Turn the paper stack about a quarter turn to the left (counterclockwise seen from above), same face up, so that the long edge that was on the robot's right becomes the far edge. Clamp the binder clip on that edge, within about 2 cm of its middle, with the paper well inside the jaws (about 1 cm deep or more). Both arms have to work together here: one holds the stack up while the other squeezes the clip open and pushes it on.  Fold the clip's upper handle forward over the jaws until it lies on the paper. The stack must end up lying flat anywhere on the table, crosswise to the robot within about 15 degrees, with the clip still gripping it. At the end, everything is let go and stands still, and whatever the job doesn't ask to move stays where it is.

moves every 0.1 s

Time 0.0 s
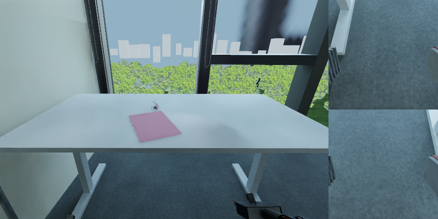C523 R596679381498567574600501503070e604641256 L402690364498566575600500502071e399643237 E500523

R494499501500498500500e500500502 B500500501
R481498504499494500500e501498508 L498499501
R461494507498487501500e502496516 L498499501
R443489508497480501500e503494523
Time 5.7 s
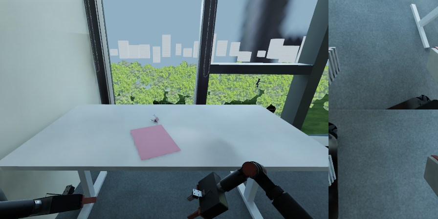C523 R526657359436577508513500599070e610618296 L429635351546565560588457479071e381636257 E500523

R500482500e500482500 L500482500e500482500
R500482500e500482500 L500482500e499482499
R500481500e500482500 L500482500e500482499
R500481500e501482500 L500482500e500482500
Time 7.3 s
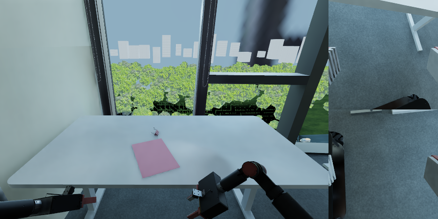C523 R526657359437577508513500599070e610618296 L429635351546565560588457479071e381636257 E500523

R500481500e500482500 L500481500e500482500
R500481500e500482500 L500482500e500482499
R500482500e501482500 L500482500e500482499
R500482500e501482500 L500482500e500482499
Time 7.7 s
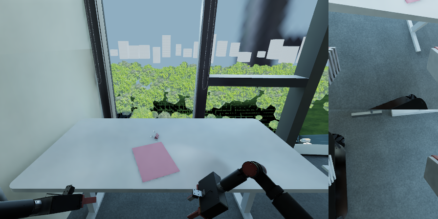C523 R526657359437577508513500599070e610618296 L429635351546565560588457479071e381636257 E500523

R500482500e500483500 L500482500e500482500
R500482500e500483500 L500482500e500482500
R500482500e500482500 L500482500e500482499
R500482500e500482500 L500482500e500482499
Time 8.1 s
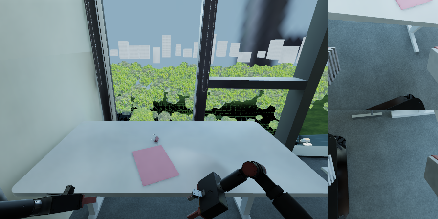C523 R526657359437577508513500599070e610618296 L429635351546565560588457479071e381636257 E500523

R500482499e501482500 L500481500e500482500
R500482500e501482500 L500481500e500482500
R499481500e500482500 L500482500e499482499
R500487500e500488500 L500488500e499488499
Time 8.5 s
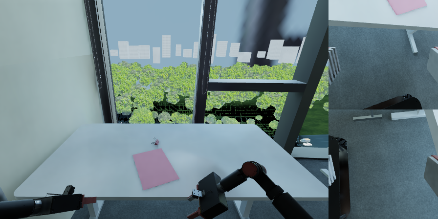C523 R526657359437577508513500599070e610619296 L429635351547565560588457479071e381636257 E500523

R500494500e500495500 L500494500e500495500
Re500499500 Le501499499
Re500499499 Le500499498
Re500499499 Le500499498
Re500499499 Le500499498
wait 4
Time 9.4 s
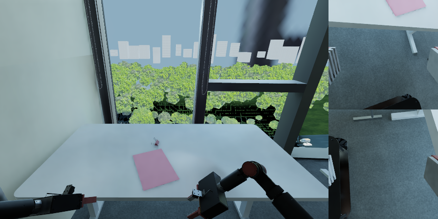C523 R526657359437577508513500599070e610618296 L429635351547565560588456479071e381636257 E500526

E500647
E500647
E500605
E500535
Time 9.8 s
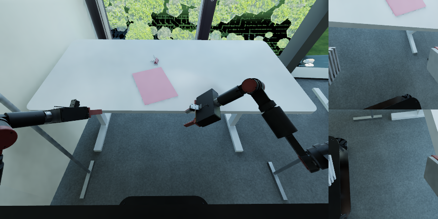C551 R526650356437577508513500599070e610611293 L430628348547565560588456479071e381629254 E500551

hold
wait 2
B505501500
B509502500
B514504500
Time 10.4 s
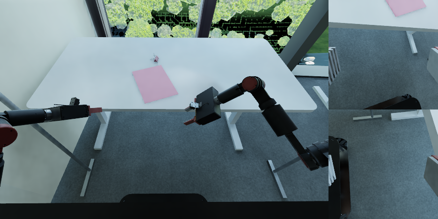C552 R526649356437577508513500599070e610611293 L430628348547565560588456479071e381628254 E500552

B517505500
B518505500
B519505500
B519505500
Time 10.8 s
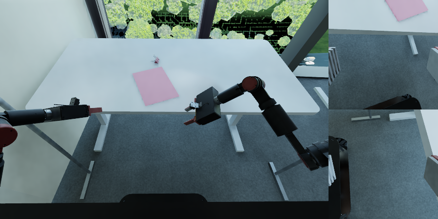C552 R526649356437577508513500599070e610611292 L430628348547565560588456479071e381628254 E500552

B519505500
B519505500
B518505500
B518505500
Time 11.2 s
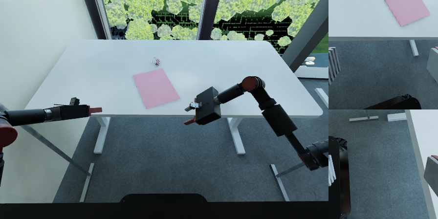C552 R526649356437577508513500599070e610611292 L430628348547565560588456479071e381628254 E500552

B518505500
B518505500
B519505500
B519505500
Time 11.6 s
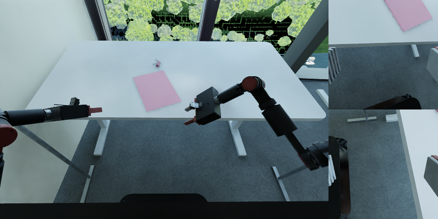C552 R526649356437577508513500599070e610611292 L430628348547565560588456479071e381628254 E500552

B519505500
B518505500
B518505500
B518505500
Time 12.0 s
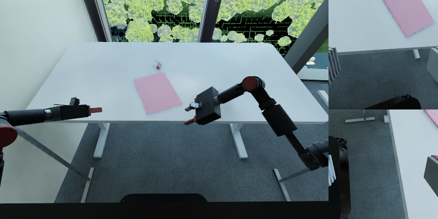C552 R526649356437577508513500599070e610611292 L430628348547565560588456479071e381628254 E500552

B518505500
B518505500
B518505500
B519505500
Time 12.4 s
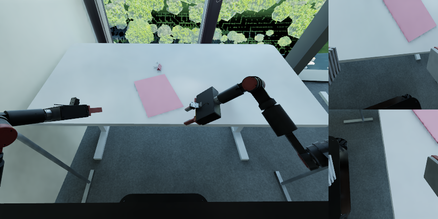C552 R526649356437577508513500599070e610611292 L430628348547565560588456479071e381628254 E500552

B519505500
B519505500
B519505500
B518505500
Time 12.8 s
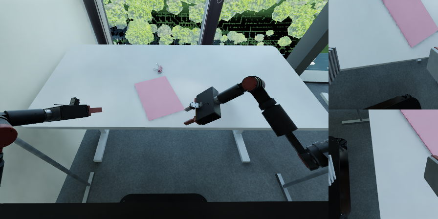C552 R526649356437577508513500599070e610611292 L430628348547565560588456479071e381628254 E500552

B518505500
B518505500
B518505500
B518505500
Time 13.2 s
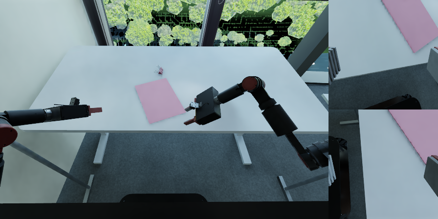C552 R526649356437577508513500599070e610611292 L430628348547565560588456479071e381628254 E500552

B518505500
B519505500
B519505500
B519505500
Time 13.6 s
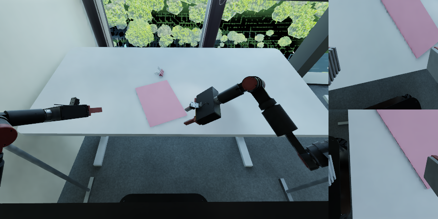C552 R526649356437577508513500599070e610611292 L430628348547565560588456479071e381628254 E500552

B519505500
B518505500
B518505500
B518505500
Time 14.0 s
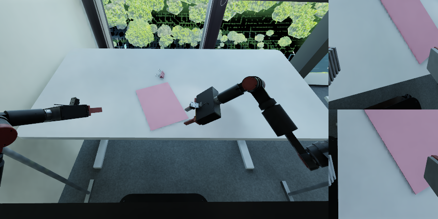C552 R526649356437577508513500599070e610611292 L430628348547565560588456479071e381628254 E500552

B518505500
B519505500
B519505500
B519505500
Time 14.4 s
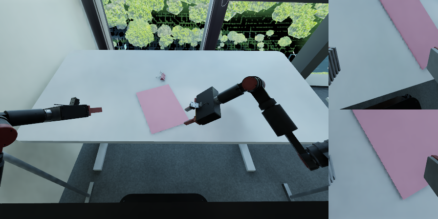C552 R526649356437577508513500599070e610611292 L430628348547565560588456479071e381628254 E500552

B518505500
B518505500
B518505500
B518505500
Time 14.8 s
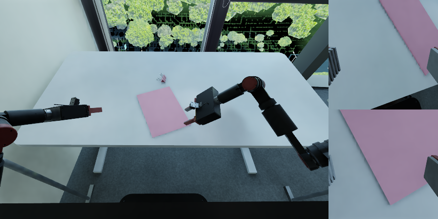C552 R526649356437577508513500599070e610611292 L430628348547565560588456479071e381628254 E500552

B519505500
B519505500
B519505500
B518505500
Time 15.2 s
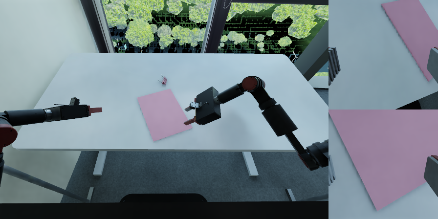C552 R526649356437577508513500599070e610611292 L430628348547565560588456479071e381628254 E500552

B518505500
B518505500
B518505500
B519505500
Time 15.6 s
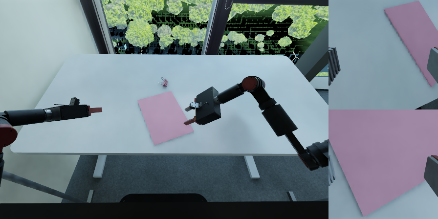C552 R526649356437577508513500599070e610611292 L430628348547565560588456479071e381628254 E500552

B519505500
B519505500
B518505500
B518505500
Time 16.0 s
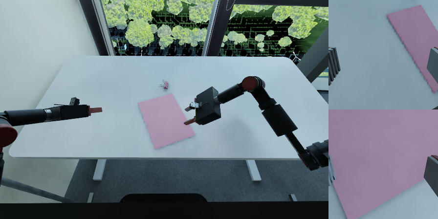C552 R526649356437577508513500599070e610611292 L430628348547565560588456479071e381628254 E500552

B518505500
B518505500
B519505500
B519505500
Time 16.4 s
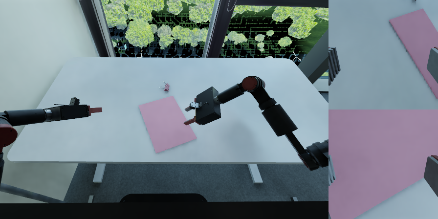C552 R526649356437577508513500599070e610611292 L430628348547565560588456479071e381628254 E500552

B519505500
B518505500
B518505500
B518505500
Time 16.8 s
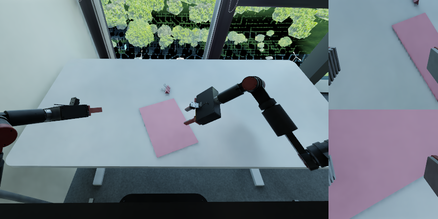C552 R526649356437577508513500599070e610611292 L430628348547565560588456479071e381628254 E500552

B518505500
B519505500
B519505500
B519505500
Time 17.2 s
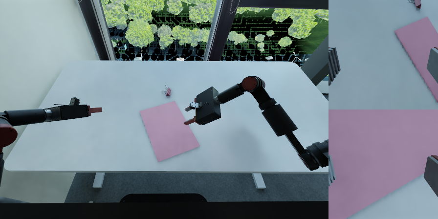C552 R526649356437577508513500599070e610611292 L430628348547565560588456479071e381628254 E500552

B519505500
B518505500
B518505500
B518505500
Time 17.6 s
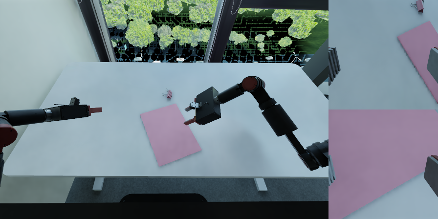C552 R526649356437577508513500599070e610611292 L430628348547565560588456479071e381628254 E500552

B518505500
B518505500
B518505500
B518505500
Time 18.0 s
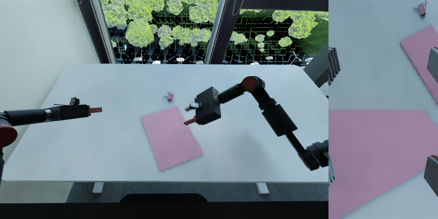C552 R526649356437577508513500599070e610611292 L430628348547565560588456479071e381628254 E500552

B519505500
B519505500
B519505500
B519505500
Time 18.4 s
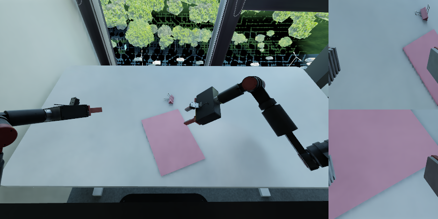C552 R526649356437577508513500599070e610611292 L430628348547565560588456479071e381628254 E500552

B518505500
B518505500
B518505500
B518505500
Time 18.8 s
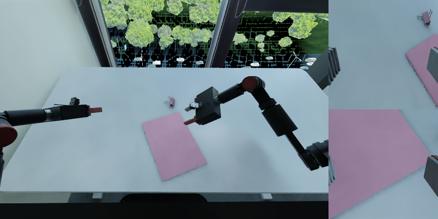C552 R526649356437577508513500599070e610611292 L430628348547565560588456479071e381628254 E500552

B519505500
B519505500
B519505500
B518505500
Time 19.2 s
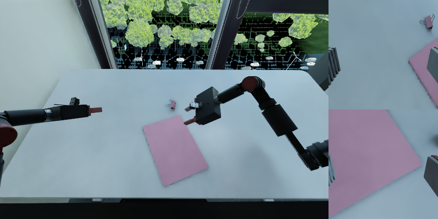C552 R526649356437577508513500599070e610611292 L430628348547565560588456479071e381628254 E500552

B518505500
B518505500
B518505500
B519505500
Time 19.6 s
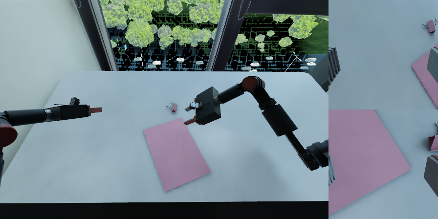C552 R526649356437577508513500599070e610611292 L430628348547565560588456479071e381628254 E500552

B519505500
B519505500
B518505500
B518505500
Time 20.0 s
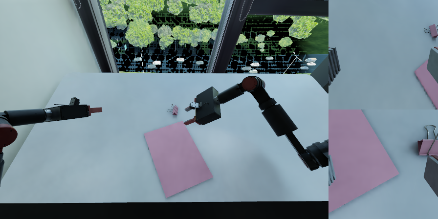C552 R526649356437577508513500599070e610611292 L430628348547565560588456479071e381628254 E500552

B518505500
B518505500
B519505500
B519505500
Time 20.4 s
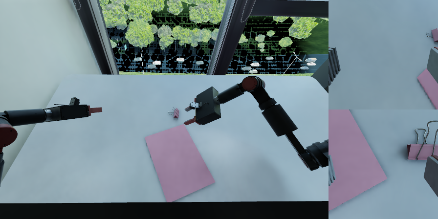C552 R526649356437577508513500599070e610611292 L430628348547565560588456479071e381628254 E500552

B519505500
B519505500
B518505500
B518505500
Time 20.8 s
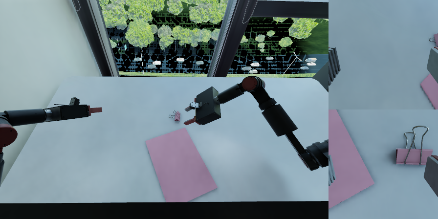C552 R526649356437577508513500599070e610611292 L430628348547565560588456479071e381628254 E500552

B518505500
B518505500
B518505500
B518505500
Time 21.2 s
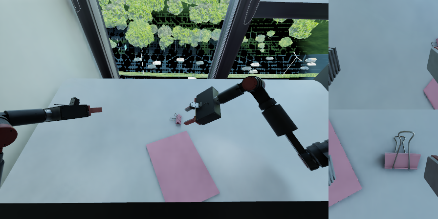C552 R526649356437577508513500599070e610611292 L430628348547565560588456479071e381628254 E500552

B519505500
B519505500
B519505500
B514504500
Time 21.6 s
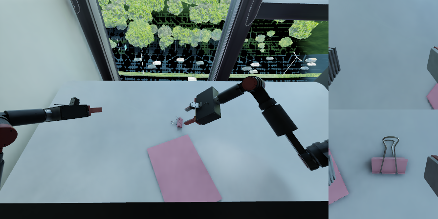C552 R526649356437577508513500599070e611611292 L430628348547565560588456479071e381628254 E500552

B509503500
hold
hold
hold
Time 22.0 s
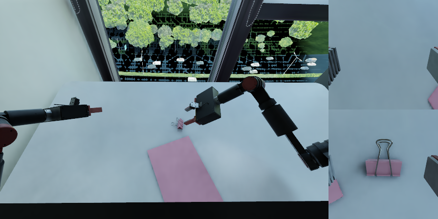C552 R526649356437577508513500599070e610611292 L430628348547565560588456479071e381628254 E500552

hold
R500505501
R499510501
R497518502
R496526502500501501500
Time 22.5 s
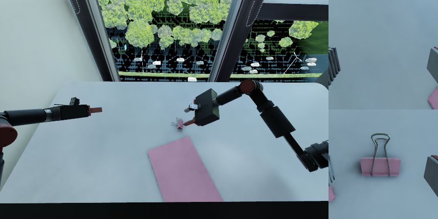C552 R526654357436577509514500599070e609612292 L430628348547565560588456479071e381628254 E500552

R494526502
R492523502
R490518502
R489515501
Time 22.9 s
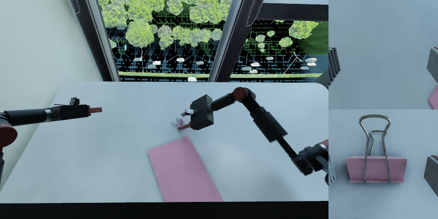C552 R523663358436576509514500599070e606614290 L430628348547565560588456479071e381628254 E500552

R491511501500501500472
R494508501500501500472
R497504500500500500481
R499500500500500500493
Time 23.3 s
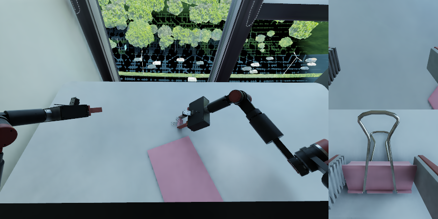C552 R520666358436576510515500599051e604615290 L430628348547565560588456479071e381628254 E500552

R500500500500500500493e495502498
R500500500500500500493e495502498
hold
hold
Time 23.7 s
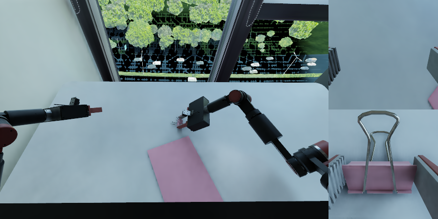C552 R520666358436576510515500599051e603615289 L430628348547565560588456479071e381628254 E500552

hold
hold
R500495500 L505500499499502498500
R500490500 L509501498498503496500
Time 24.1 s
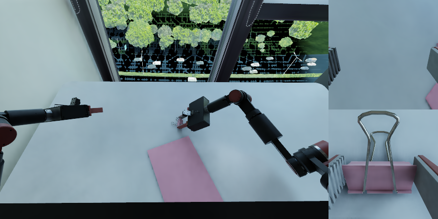C552 R520666358436576510515500599051e603615289 L431628347549565559586454478071e381628255 E500552

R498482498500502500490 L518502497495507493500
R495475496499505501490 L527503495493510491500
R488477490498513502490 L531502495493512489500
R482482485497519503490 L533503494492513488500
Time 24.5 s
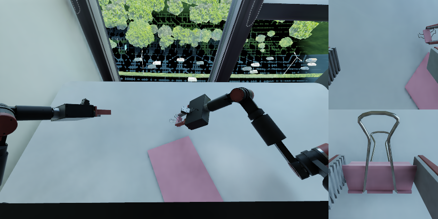C552 R517657355437576517530504595050e604617287 L442630345566562543575441471071e381627259 E500552

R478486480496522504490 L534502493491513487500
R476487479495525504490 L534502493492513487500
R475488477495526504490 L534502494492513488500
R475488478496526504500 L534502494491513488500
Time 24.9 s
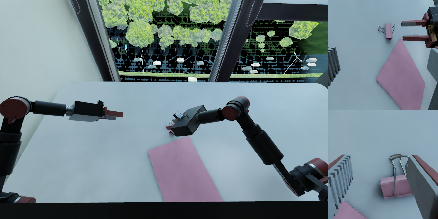C552 R508653347441574532559512580042e600624279 L454631343581554525559426467071e383626264 E500552

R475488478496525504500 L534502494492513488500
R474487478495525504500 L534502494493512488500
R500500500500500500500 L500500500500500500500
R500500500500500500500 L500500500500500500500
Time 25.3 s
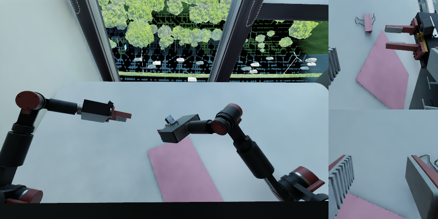C552 R499649339446573541573517566041e591627272 L464631341589545511546418466071e387625269 E500552

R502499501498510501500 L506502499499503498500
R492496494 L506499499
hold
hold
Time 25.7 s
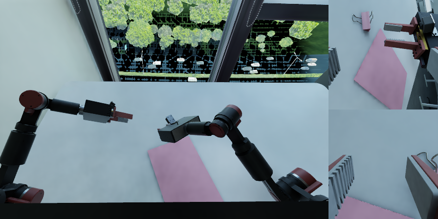C552 R500649340449574544578519559040e589628271 L466632340590543508543416466071e388624270 E500552

hold
R504499502500498499510
R508499503501495499510
R516500506503490497514
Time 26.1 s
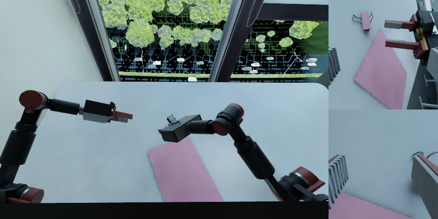C552 R502649340448574542575517564053e592627273 L466632341590543508543416466071e388624270 E500552

R522501508504487495509
R527501511505485495512
R529501511505483495508
R528501511504484495506
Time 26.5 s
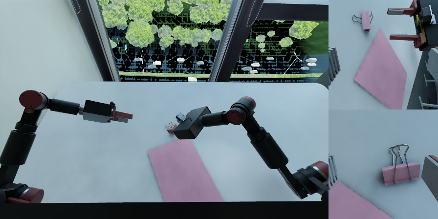C552 R513650344444575534558506581067e603624277 L466632341590543508543416466071e388624270 E500552

R526501510504485495500
R518500507503490496500
R512500505502494498500
R506500502501497499500
